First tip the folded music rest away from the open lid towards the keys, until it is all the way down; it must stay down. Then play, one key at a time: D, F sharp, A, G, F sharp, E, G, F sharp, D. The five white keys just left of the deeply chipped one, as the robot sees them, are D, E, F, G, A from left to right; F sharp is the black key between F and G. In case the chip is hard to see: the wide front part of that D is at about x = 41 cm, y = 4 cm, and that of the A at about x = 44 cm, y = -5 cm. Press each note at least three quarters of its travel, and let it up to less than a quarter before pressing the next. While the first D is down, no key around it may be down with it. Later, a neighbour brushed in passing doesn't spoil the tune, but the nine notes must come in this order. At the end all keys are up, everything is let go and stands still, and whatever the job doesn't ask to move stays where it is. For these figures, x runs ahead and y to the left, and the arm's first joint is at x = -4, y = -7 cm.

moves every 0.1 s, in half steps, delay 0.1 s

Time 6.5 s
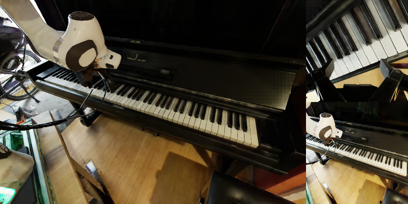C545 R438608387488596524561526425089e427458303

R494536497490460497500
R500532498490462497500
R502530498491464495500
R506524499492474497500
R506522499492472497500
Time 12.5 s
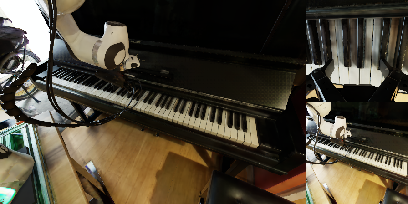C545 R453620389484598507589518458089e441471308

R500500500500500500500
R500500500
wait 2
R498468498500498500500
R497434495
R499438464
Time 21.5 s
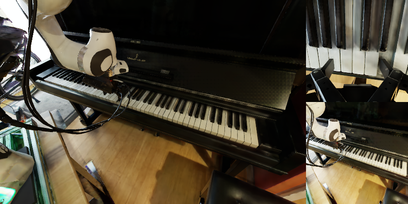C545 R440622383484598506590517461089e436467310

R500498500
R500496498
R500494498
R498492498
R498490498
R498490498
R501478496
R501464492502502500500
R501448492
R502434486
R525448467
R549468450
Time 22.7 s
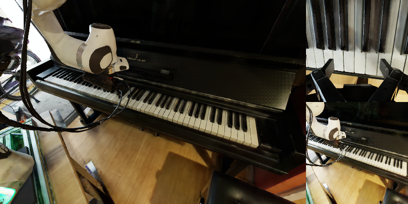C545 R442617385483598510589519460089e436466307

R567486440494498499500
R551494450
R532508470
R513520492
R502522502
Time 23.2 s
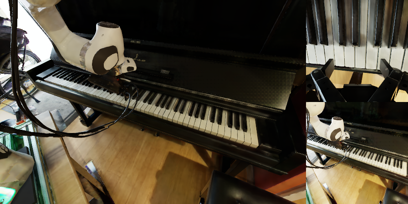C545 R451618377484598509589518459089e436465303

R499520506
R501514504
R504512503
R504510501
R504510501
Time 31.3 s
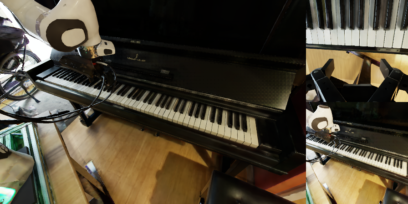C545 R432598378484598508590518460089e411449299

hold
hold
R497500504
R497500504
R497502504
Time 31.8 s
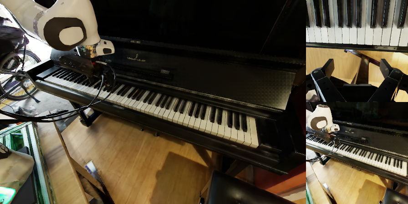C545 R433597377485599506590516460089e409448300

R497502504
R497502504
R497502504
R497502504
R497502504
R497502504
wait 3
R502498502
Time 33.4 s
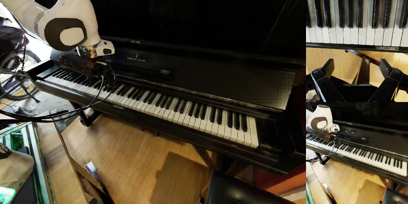C545 R432598377484598507590517460089e410449300

hold
hold
hold
hold
hold
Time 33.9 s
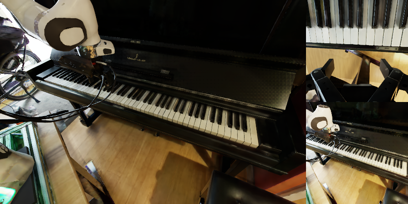C545 R432598377484598507590517460089e410449300

hold
hold
hold
hold
hold
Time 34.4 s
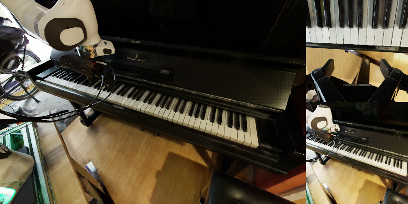C545 R432598377484599507590517460089e410449300

done
